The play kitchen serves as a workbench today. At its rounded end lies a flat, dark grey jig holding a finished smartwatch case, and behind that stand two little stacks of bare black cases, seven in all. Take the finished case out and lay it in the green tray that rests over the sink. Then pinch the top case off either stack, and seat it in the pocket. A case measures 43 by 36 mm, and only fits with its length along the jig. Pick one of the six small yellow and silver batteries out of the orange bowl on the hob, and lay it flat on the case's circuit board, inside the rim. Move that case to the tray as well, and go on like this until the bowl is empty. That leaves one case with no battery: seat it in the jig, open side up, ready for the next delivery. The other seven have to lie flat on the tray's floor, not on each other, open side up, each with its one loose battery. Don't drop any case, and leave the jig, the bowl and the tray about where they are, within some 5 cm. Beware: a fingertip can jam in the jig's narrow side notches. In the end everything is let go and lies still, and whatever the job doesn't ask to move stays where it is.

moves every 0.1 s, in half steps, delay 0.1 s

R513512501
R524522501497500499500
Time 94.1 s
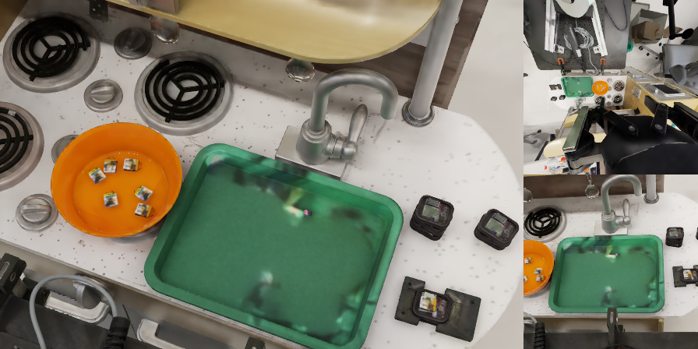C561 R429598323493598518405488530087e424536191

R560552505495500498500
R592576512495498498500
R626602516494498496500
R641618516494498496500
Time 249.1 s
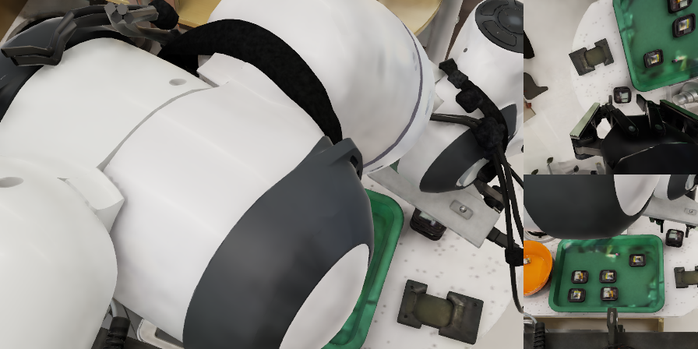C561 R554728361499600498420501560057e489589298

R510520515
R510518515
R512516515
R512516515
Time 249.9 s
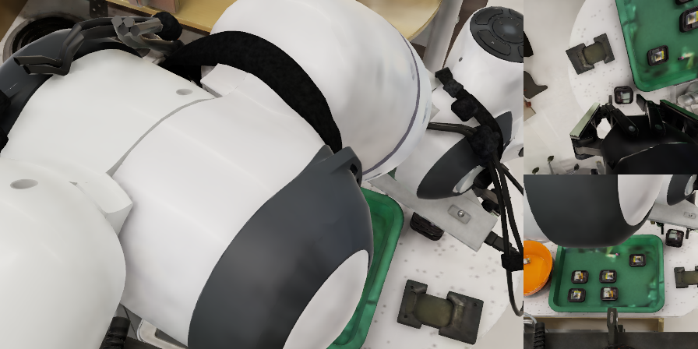C561 R555731363501600499420501560057e489592298

hold
hold
R497496499
R497496499
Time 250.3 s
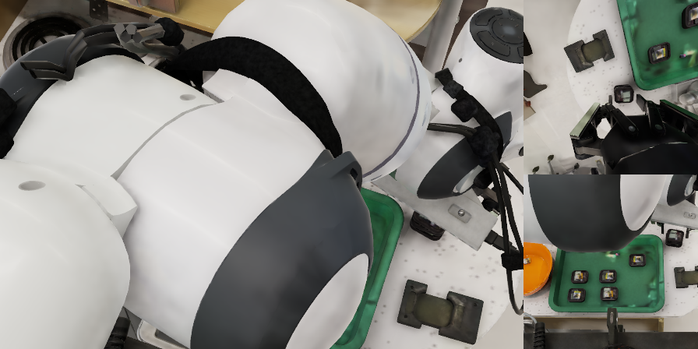C561 R556731363501600500420501560057e489593298

R497498497
R497496499
R497496499
R497496499
R497496499
R497496499
R497496499
R497496499
R497496499
R497498499
R497498497
R497498497
R497498497
R497500499499500503477
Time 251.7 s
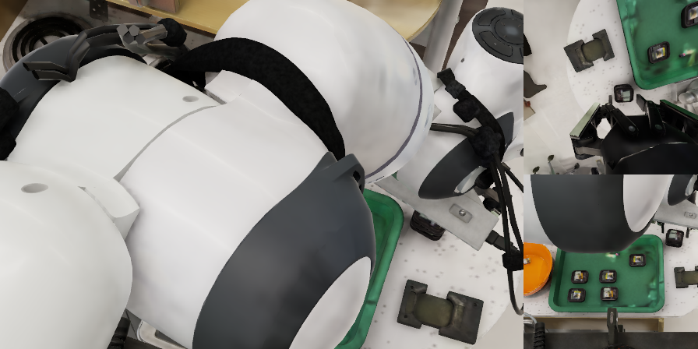C561 R556730363501600500421501561057e489593298

R500500500499500503477
R501500502499500503480
R503500503500498500489
R500496500500498500493
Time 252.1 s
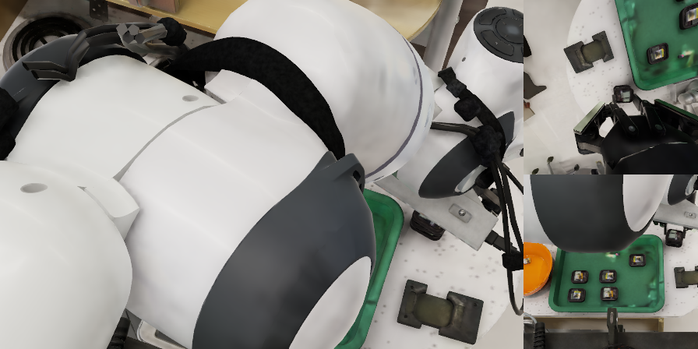C561 R555730363500600499421500561043e489593298

R496490495500498500493
R496480495500498500493
R495470493
R496462489
R495458482
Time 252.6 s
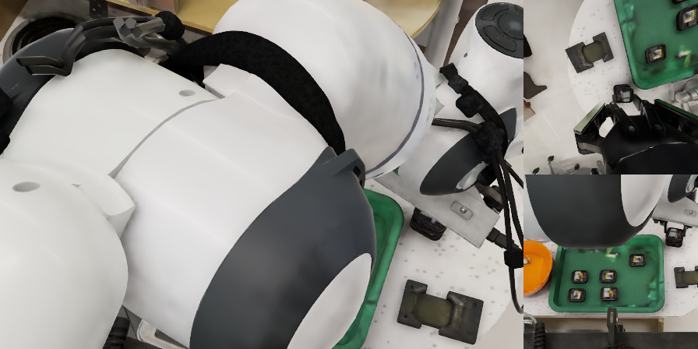C561 R556728363500600500421500561043e489590297

R493462447500484500490
R491466416500470500490
R490482380500454500490
R489492359502444499490
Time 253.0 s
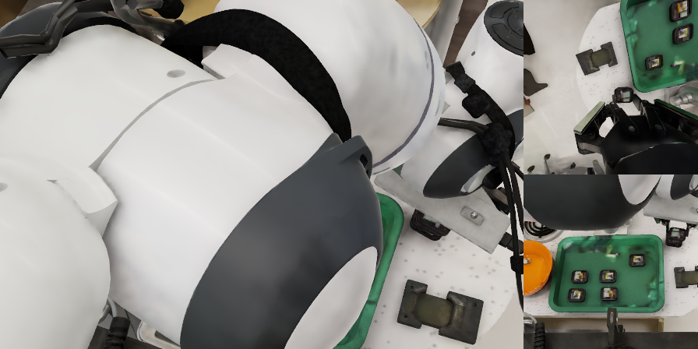C561 R555723353498600500413499550043e491582293

R488508368501450497490
R487518387500460496490
R487522428500474496490
R489524461500482496490
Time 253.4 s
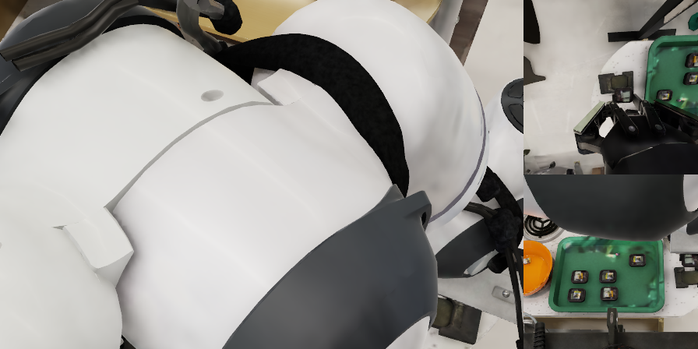C561 R553727336497600499406498535042e494576288

R495516487500488496490
R502508499502490493490
R510506503502492493490
R511506502502494493490
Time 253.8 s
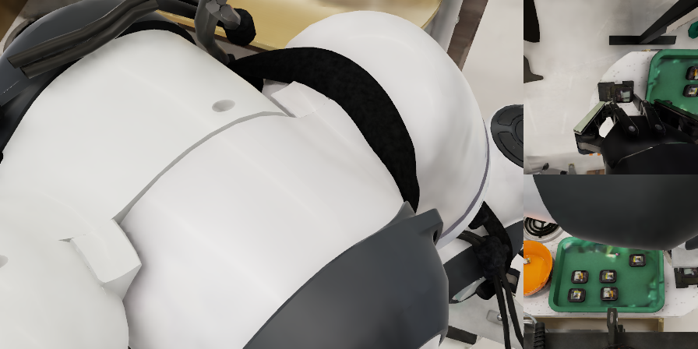C561 R552728335497600499406498533042e494576287

R513506499500494494490
R513506499500494494490
R513506499500494494490
R513506499500494494490
R513506499500494494490
R511508500500496496490
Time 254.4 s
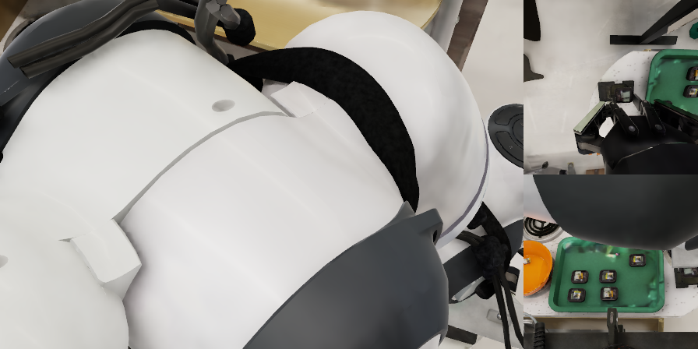C561 R552728335498600499405499531042e494576287

R508508499
R506508500
R504506500
R503504501
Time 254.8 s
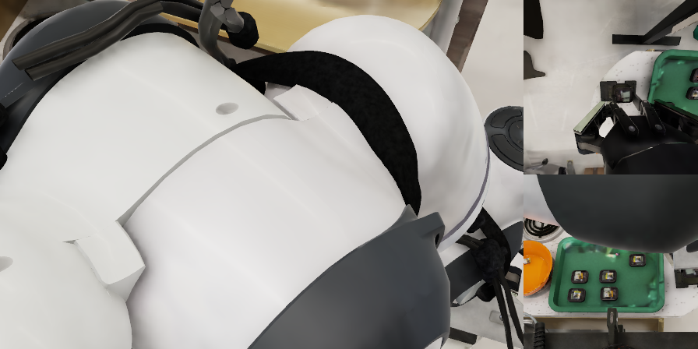C561 R553729335500600499405500530042e495576287

R503502503
R501500504
R501500504
R502500506
R501500504
R501500504
hold
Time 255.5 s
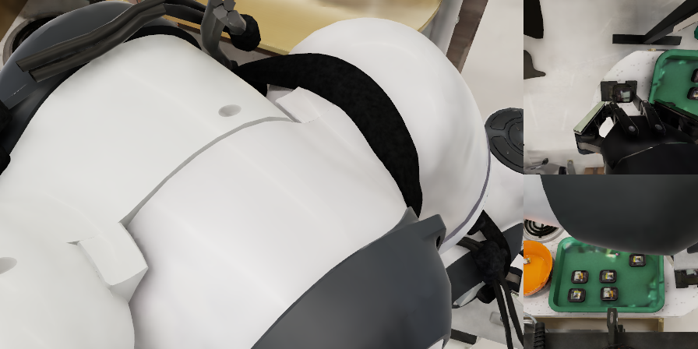C561 R553729335500600500405500530042e495577287

hold
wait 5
R503508501
R507516502
R505524502
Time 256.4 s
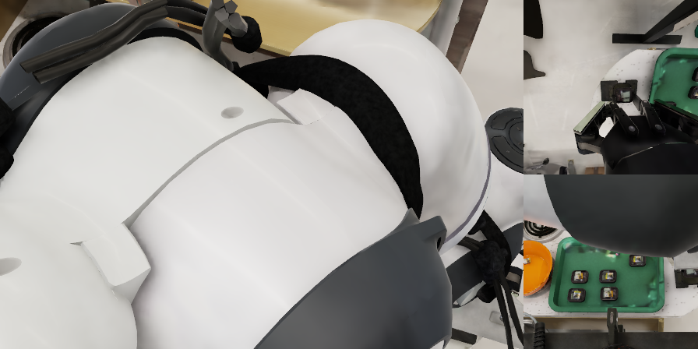C561 R554730335500600500405500531042e495578287

R504528500
R499526498
R497522497
R497516497
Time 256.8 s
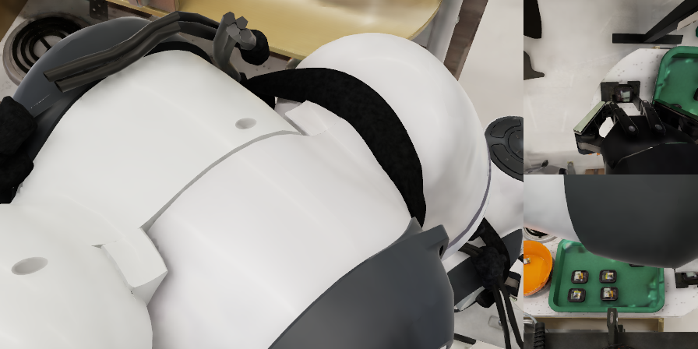C561 R553733335499600499405499531042e496580288

R497510499
R498506501
hold
hold
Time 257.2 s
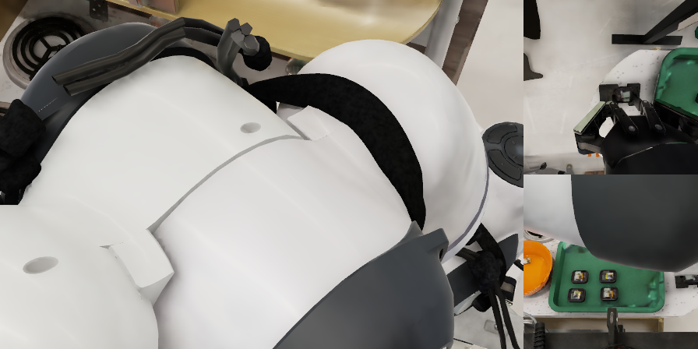C561 R553734334499600499405499531042e496581288

hold
R501500502501500497514
R500500500501500497510
R496494495501500497510
R489488489
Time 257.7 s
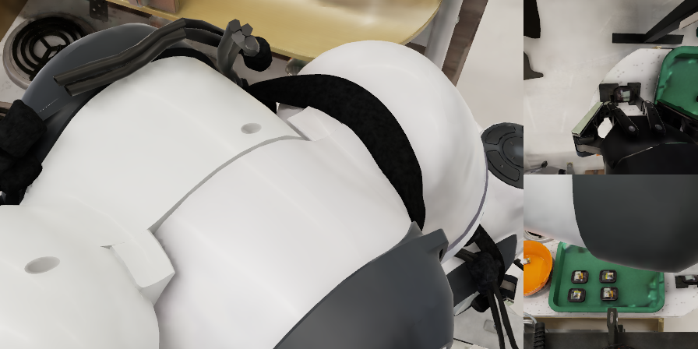C561 R553734335500600500405500531052e496581288

R487478488
R487466488
R480450493
R473436497
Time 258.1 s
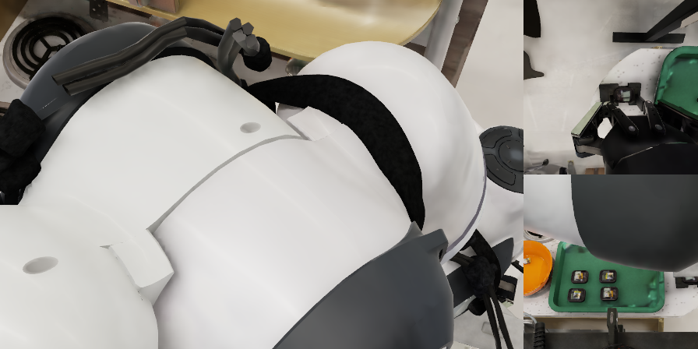C561 R553733335501600501405500531052e495579288

R430432514498504501500
R389432530498510501500
R346442546496530501489
R319450559496550501489
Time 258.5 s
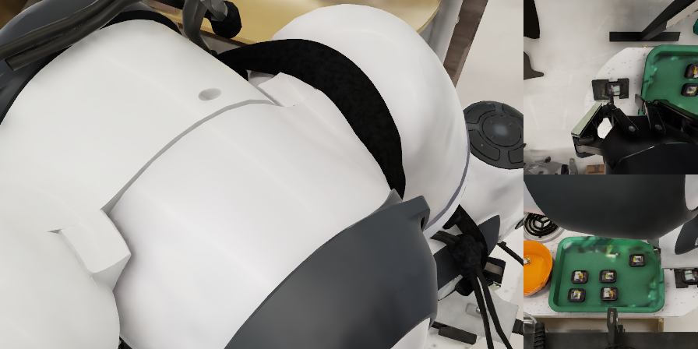C561 R540727342500600501408500538046e488573292

R309454560496568501491
R313456555498578501500
R324456548497584499500
R331456546497588499500
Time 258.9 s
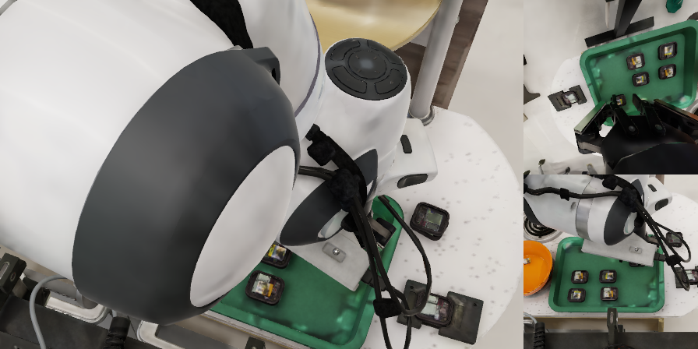C561 R511723355499600501428499569041e471567300

R336458546497590499500
R335458550497590499500
R336460552497588499500
R334460553497588499500
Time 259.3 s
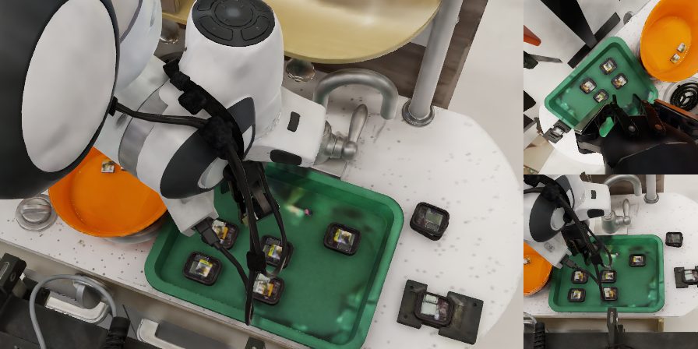C561 R485720367500600501464499593041e452564305

R338462552496574500500
R340462553496562501500
R366478552497540503500
R392496552497524503500
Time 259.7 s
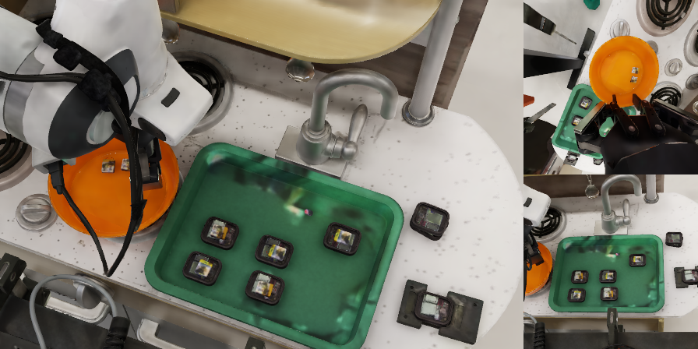C561 R463718375501600501489499599041e438564307

R442514537497514503500
R480528527496510501500
R503528514496508501500
R509520507494506502500
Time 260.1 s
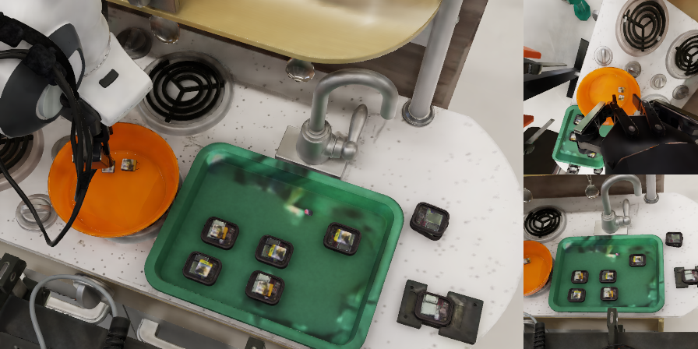C561 R455720380501600502494499600041e431566308

R506510504495504504500
R501502502497504503500
R498498501497504503500
R497498499497504503500
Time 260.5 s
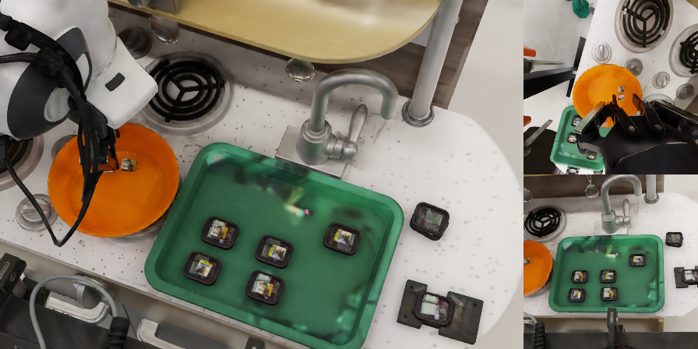C561 R456722381501600501494499600041e431569309

R497498499497504503500
hold
hold
hold
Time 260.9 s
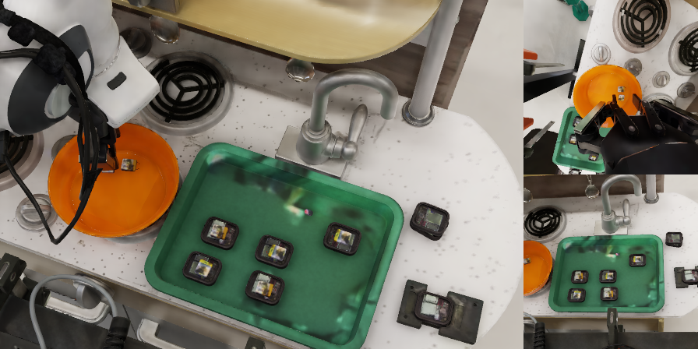C561 R455721381500600500497500600041e431569310

hold
hold
hold
hold
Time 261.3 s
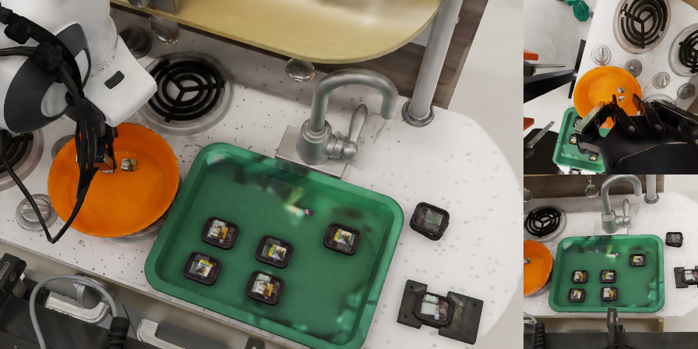C561 R455722380500600500496500600041e430569310

hold
hold
hold
hold
R498514505501504502484
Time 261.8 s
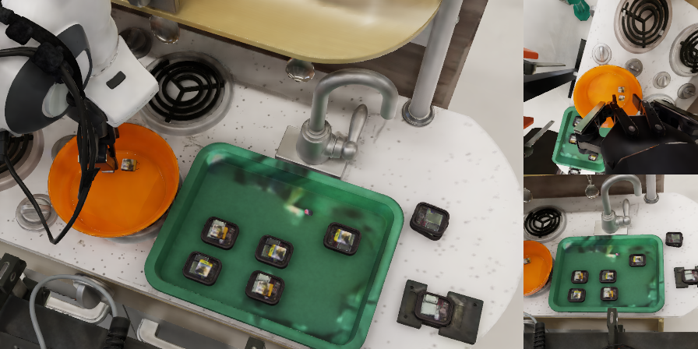C561 R455722380500600500496500600041e430570310

R497530510501508502484
R498538511500508500487
R498540511500506500500
R497536510
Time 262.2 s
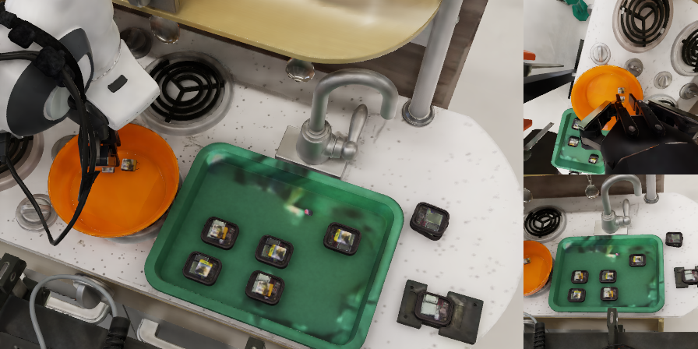C561 R455725381500600499497501600026e430572311

R497532508
R496524506503506501500
R495520504503506501500
R494518500503506501500
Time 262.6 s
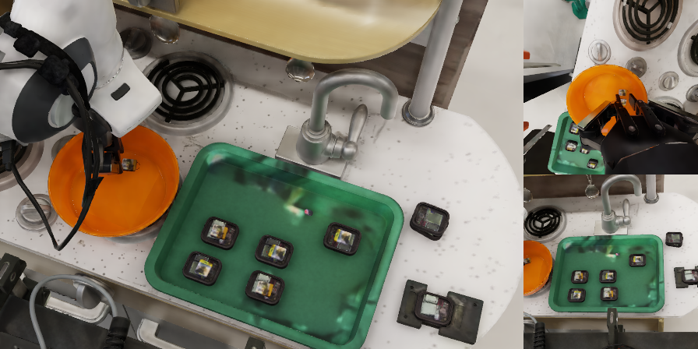C561 R456729381501600498497502600026e430575312

R492520495503506501500
R492516497503506501500
R494512500504504500500
R495506504504504500500
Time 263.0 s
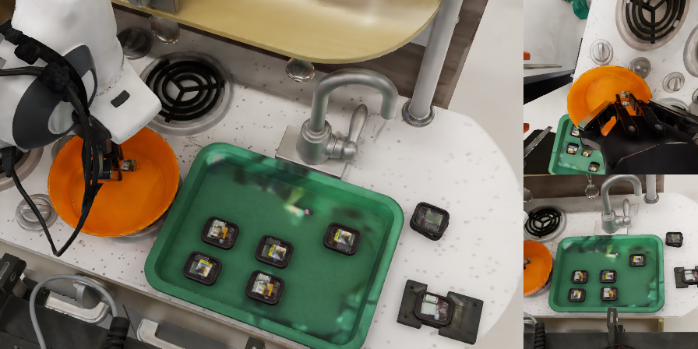C561 R455731379500600497497503600026e430576312

R496504506505504502500
R496504506505504502500
R496504506505504502500
R497502503
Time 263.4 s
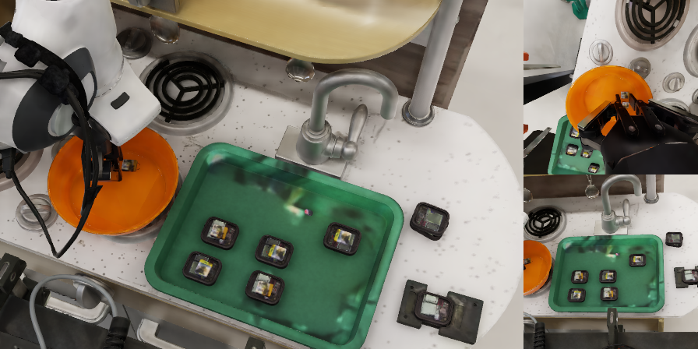C561 R455731380500600499498501600026e430576313

hold
R497502497
R497502497
R496502495
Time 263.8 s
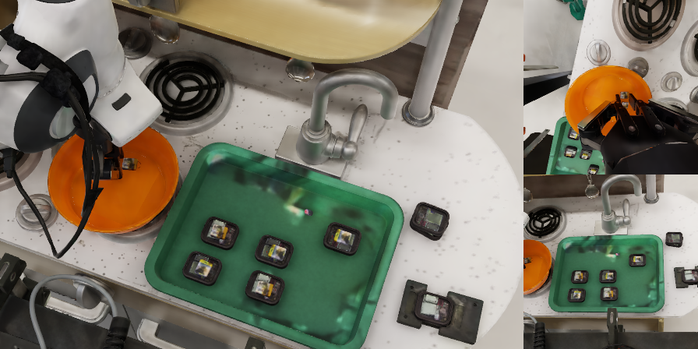C561 R455731381500600500499500600026e431576313

R496502495
R496502495500502500482
R495502493500502500482
R496502491500502500485
